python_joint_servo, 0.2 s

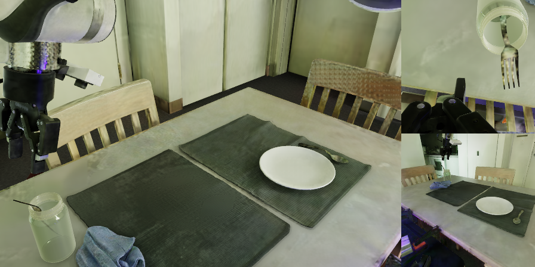R joints 12 44 14 -71 7 118 -83, 696 332 219, -3 28 -96, -99 -16 -2, 68. Camera 130 456 565, 62 -60 -50, -69 -72 0
arm.servo_j([0.205, 0.769, 0.237, -1.235, 0.130, 2.065, -1.444])
arm.gripper.move(0.068)

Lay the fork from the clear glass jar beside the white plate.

arm.servo_j([0.219, 0.783, 0.226, -1.202, 0.100, 2.014, -1.425])
